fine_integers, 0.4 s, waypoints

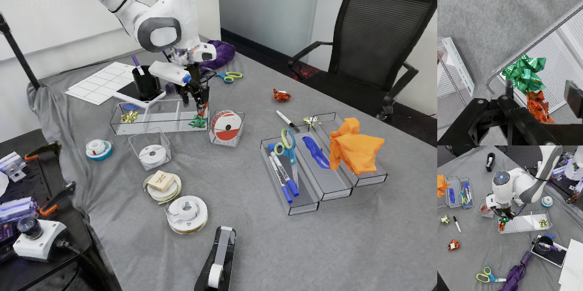R 625 -56 78, -2 -1 -100, -25 97 0, 59. Camera 259 -752 602, 41 62 -67, 80 -59 -6
62483,-5584,7761,3945,-30987,109,5948

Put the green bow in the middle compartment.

63339,-6042,3206,3858,-31193,1042,6005
